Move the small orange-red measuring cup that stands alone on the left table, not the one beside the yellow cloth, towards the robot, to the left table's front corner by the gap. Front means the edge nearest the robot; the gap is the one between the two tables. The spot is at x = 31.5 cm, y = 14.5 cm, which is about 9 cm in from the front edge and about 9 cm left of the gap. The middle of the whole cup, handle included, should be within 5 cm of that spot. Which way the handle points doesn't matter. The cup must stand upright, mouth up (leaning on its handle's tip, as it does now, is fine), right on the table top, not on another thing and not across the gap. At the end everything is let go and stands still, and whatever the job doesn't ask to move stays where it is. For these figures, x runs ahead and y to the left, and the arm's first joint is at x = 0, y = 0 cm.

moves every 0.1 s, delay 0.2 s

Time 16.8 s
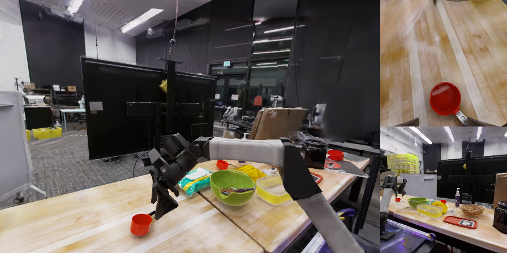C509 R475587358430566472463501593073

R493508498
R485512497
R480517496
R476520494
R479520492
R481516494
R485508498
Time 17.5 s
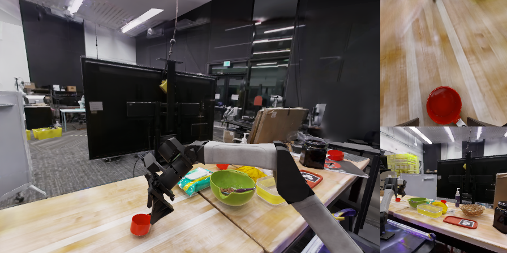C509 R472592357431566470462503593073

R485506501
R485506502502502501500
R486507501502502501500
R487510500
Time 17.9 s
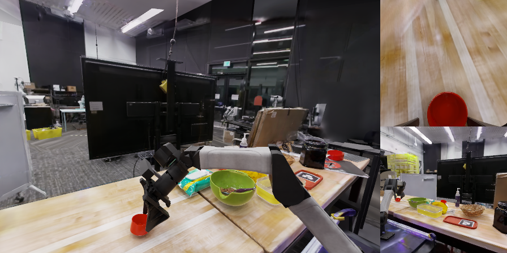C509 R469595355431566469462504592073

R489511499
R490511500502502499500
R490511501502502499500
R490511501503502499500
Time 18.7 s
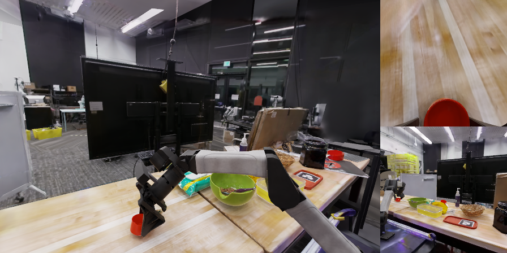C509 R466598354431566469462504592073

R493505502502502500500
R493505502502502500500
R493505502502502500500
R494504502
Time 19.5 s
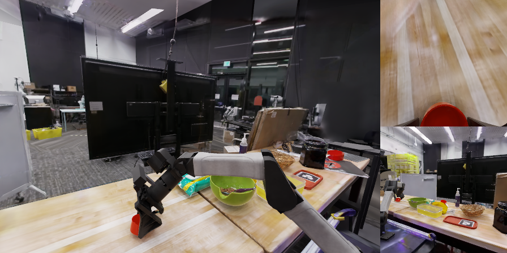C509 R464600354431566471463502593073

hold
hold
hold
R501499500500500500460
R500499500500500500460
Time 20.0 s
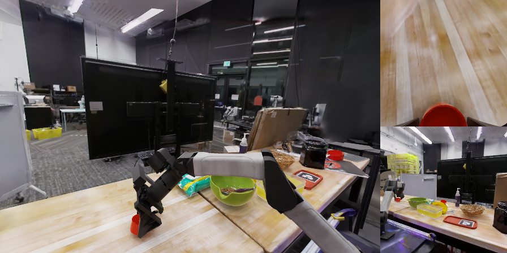C509 R464599354431566471463502593073

R500499500500500500460
R500499500500500500460
R500499500500500500460
R500499500500500500460
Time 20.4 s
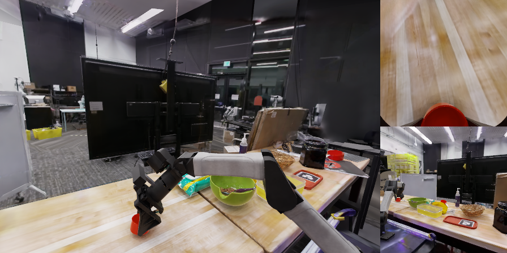C509 R464599354431566472463502593060

R501492500
R501485500
R508476499500502499490
R516474497499503497490
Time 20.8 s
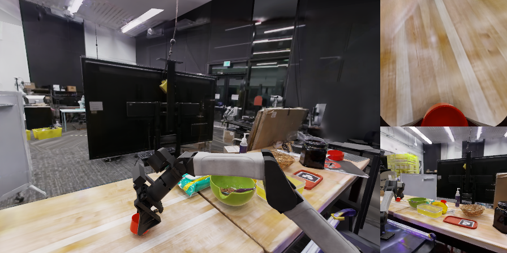C509 R463598354430565472463501593060

R532479494498507495490
R544471491498510496490
R540466492500509498490
R534458495502510505490
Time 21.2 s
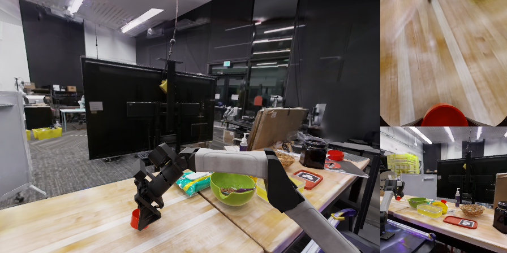C509 R467596354431567474467503594060

R532461496503511507490
R538475494502512504490
R538480494502513504490
R538483494502514505490
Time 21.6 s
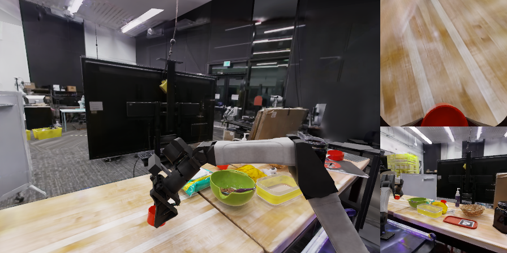C509 R479589352430569480476504597060

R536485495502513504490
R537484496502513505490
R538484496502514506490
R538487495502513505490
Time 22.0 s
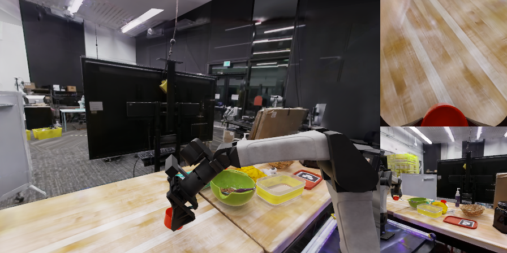C509 R492588349429570490488503599060

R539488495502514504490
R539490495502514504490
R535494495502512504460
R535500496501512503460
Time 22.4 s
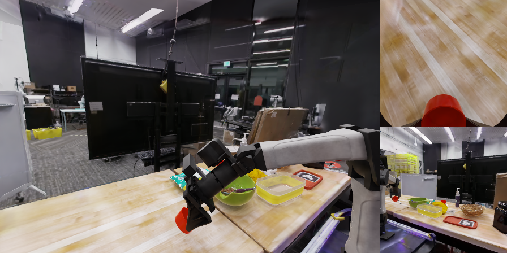C509 R504586347427569499501502600057

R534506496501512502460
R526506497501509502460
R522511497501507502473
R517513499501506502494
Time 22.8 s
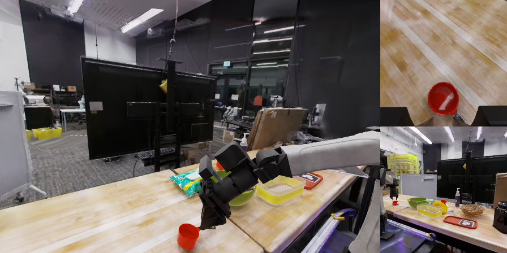C509 R514587346427568508512501599017

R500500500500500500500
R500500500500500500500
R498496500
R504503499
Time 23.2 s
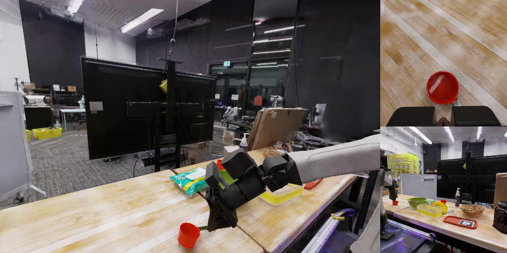C509 R516590345427568512516500599000

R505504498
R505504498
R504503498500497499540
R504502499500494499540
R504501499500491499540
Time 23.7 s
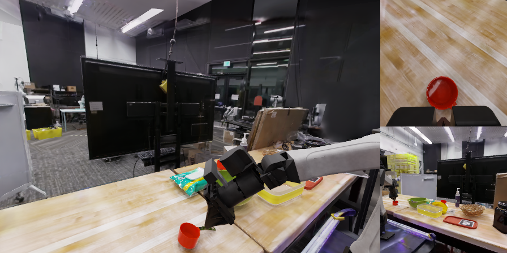C509 R515589346427567512516500599004

R503500499499488499540
R503499499499488499528
R502499499499488499518
R503500497499491498500
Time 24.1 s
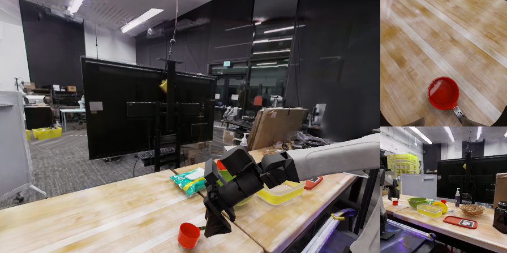C509 R515588346426566508511500599066

R505502496499493497500
R506504496499495497500
R507504497498496497500
R506504498498496497500
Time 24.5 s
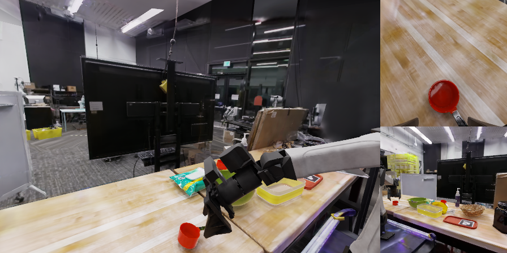C509 R514587346424565505505499600075

R506503498499497497500
R504502499
R502501499
hold
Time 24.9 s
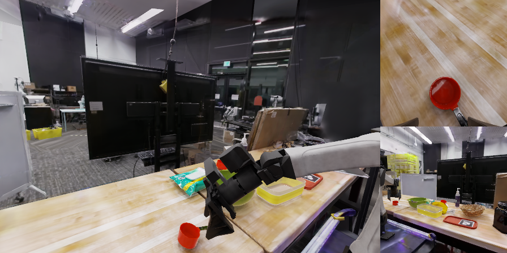C509 R516588346426567502503500600075

hold
hold
hold
R490502503
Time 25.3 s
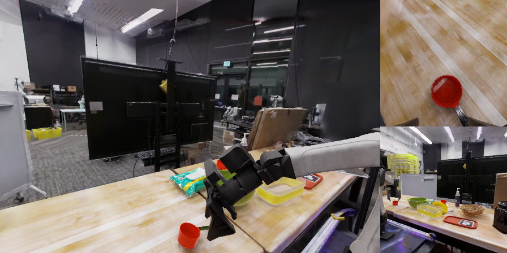C509 R516589345426568501501501600075

R482506506500501502500
R476510506
R474512505500502503500
R472508504501502505500
R471503504502502507500
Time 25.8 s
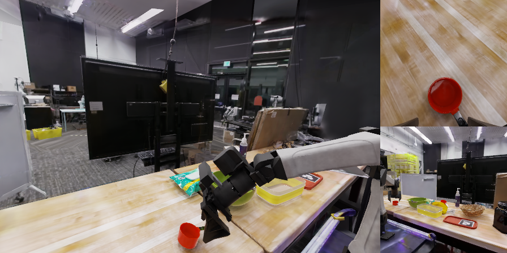C509 R513593346429570500501502600075

R477497503502502507500
R478496502502502507500
R479497501502502507500
R481498501502503506500
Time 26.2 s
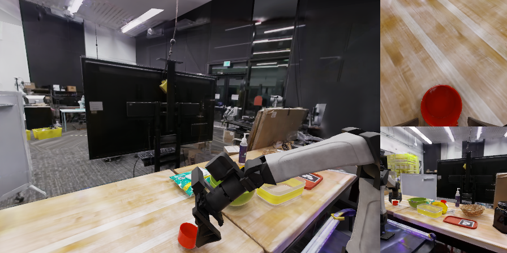C509 R509597348429570500501502600075

R482500500501503505500
R483499500501503505500
R484498501502503505500
R484498501502503505500
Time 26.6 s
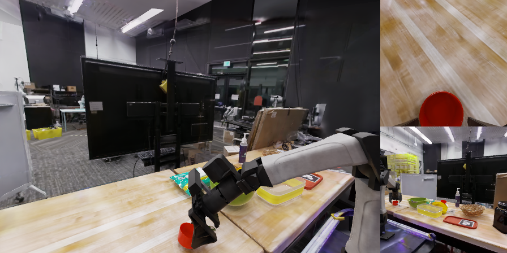C509 R506598348428569499501502600075

R485498501502503505500
R485498501502503504500
R486498501502503504500
R488496501502503504500
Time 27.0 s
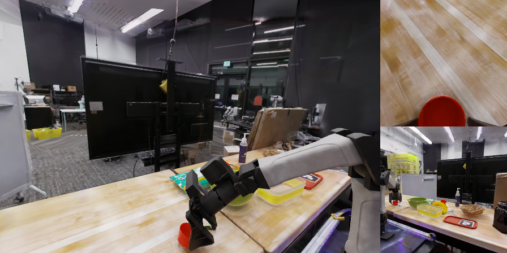C509 R504600347427569499501502600075

R489495501502503504500
R490494502502503504500
R490494502502503504500
R491495501502503504500
R492497501501502503500
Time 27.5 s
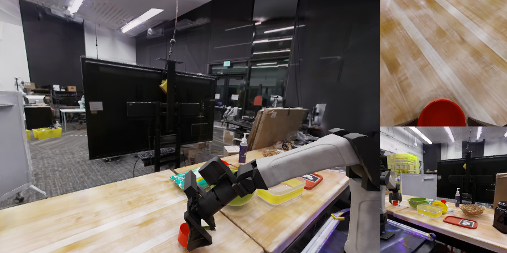C509 R503600348427568499501502600075

R495498501501502503500
R498499501
hold
R502502499
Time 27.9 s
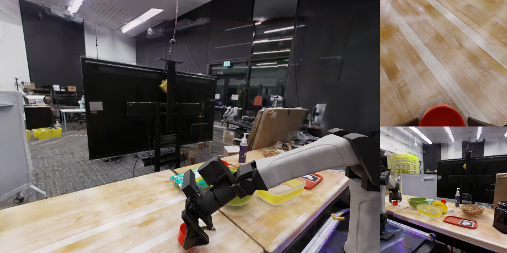C509 R501599348425566502503501600075

R503503499
R503503499
R503503499
R504503499
R503503499
R503503499
R503503499
R503503499
R502502499
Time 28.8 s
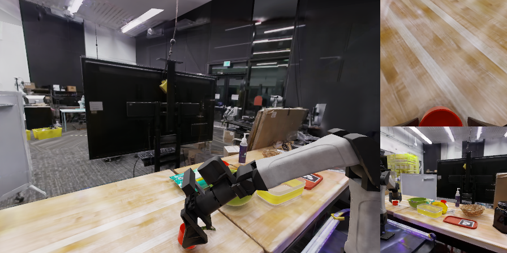C509 R500599348424565503504500600075

R501500500
hold
hold
R500499500500500500460
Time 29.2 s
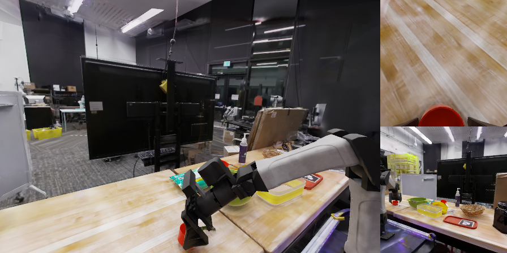C509 R501599348425566502504501600075

R500499500500500500460
R500499500500500500460
R500499500500500500460
R500499500500500500460
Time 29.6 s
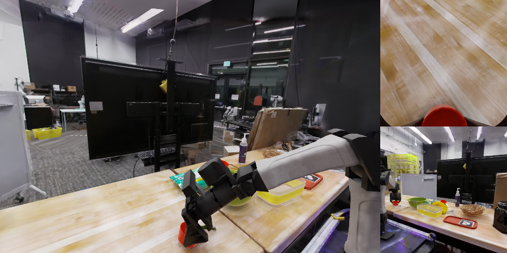C509 R501599348425566502504501600059

R500499500500500500460
R501493500
R501488500
R507481499
R512475498
R521472497
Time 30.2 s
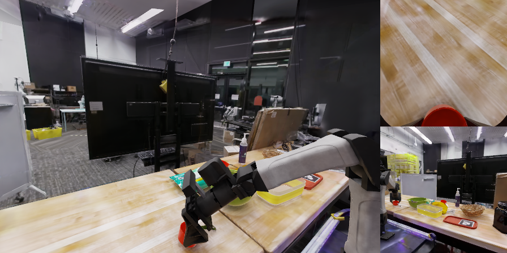C509 R501599348425566502504501600059

R526469496
R531476496
R537489494
R537503494499499497490
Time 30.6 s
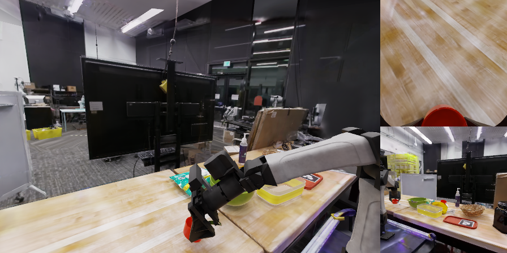C509 R506592346424565503504500600059

R533510496499499496490
R522507497499499497490
R516508498
R511507499
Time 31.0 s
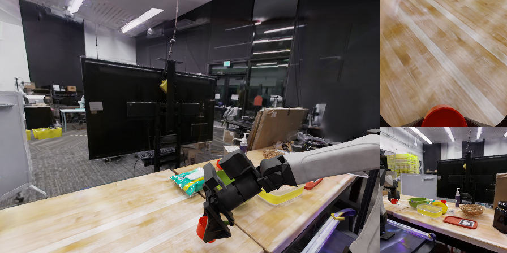C509 R515592345425566503505500600059

R510507500
R505504501
R500500502501498504490
R497498502501498505490
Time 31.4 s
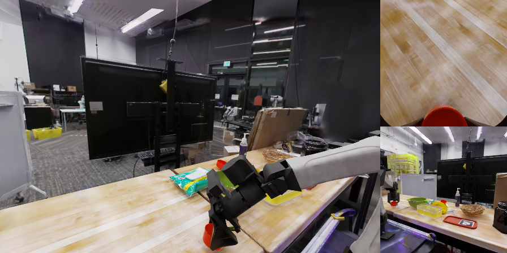C509 R519597344428569503505501600059

R495497503501498506490
R495498503501498506490
R495497503501498506490
R495497502501498505490
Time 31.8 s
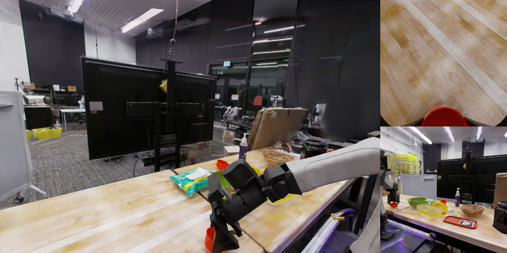C509 R520599343428570503505501600059

R495496502501498505490
R496496502501498504490
R497496501500498503490
R498496501500498503490
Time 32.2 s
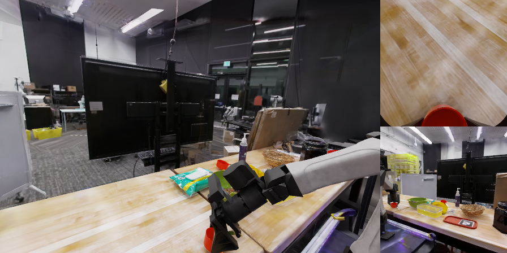C509 R520600344427568503505501600059

R498496501500498503490
R498496501500498503490
R498496501500498503490
R498496501
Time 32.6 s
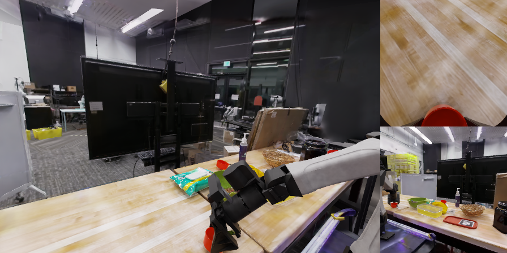C509 R520600344427568503505501600059

R498497500
R499497500
R499497500
R500498500
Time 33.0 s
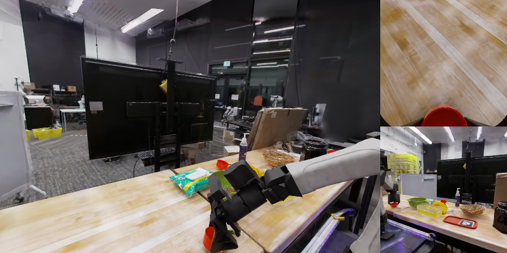C509 R519600344425567502503501600059

hold
hold
hold
hold
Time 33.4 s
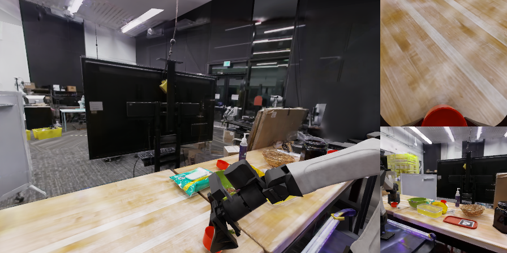C509 R519599344425566501503501600059

R500500500500500500516
R500500500500500500516
R500500500500500500516
hold
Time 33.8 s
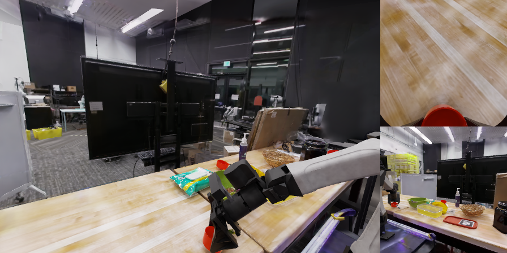C509 R519599344425566501503501600066

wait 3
R501494500
R503488500
R510474500
R517462500
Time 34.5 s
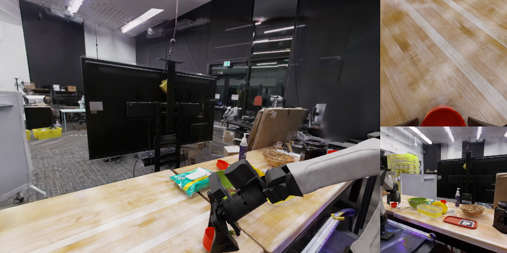C509 R519598344424565502503501600075

R528457499
R536460498
R535478496499499495500
R528494494498499493500
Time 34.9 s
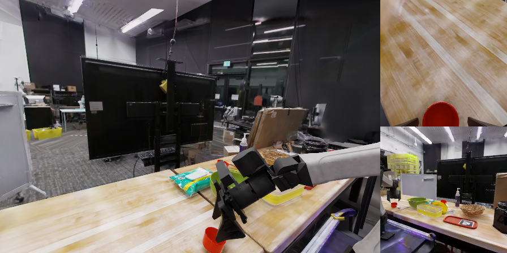C509 R523587345422562504504499600075

R520502493497499492500
R516503495497499493500
R515500496498499495500
R514497497498499496500
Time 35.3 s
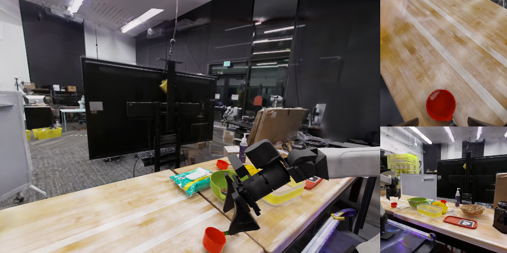C509 R530583345422563504504499600075

R512498496498499497500
R509500496498499496500
R507501496498499496500
R506502497498499496500
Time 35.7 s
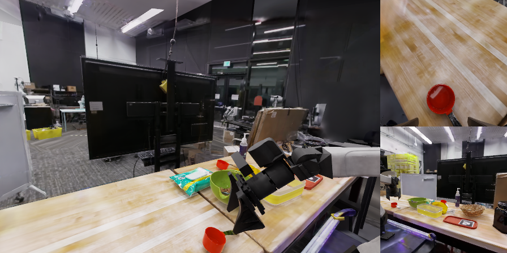C509 R533582345423563503504499600075

R505502497498499496500
R505502497498500497500
R503500498
R501498499
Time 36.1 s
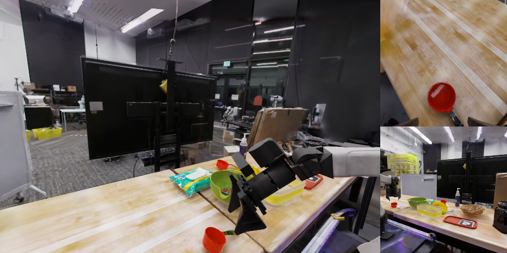C509 R534582344424565503503500600075

R500497500
R498497500
hold
hold
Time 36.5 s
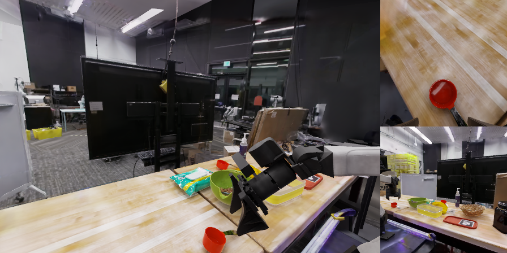C509 R535582344425566502503501600075

hold
hold
hold
hold
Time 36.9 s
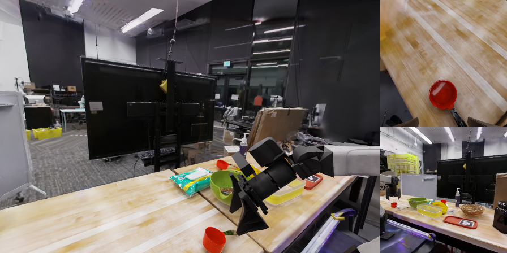C509 R535582344425566502503501600075

hold
hold
hold
hold
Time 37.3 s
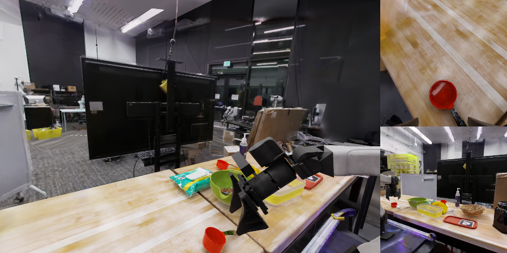C509 R534582344425566502503501600075

hold
hold
hold
hold
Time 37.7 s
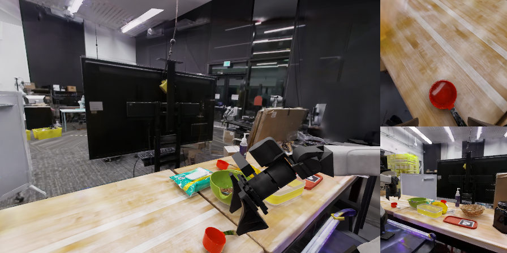C509 R534582344425566502503501600075

done
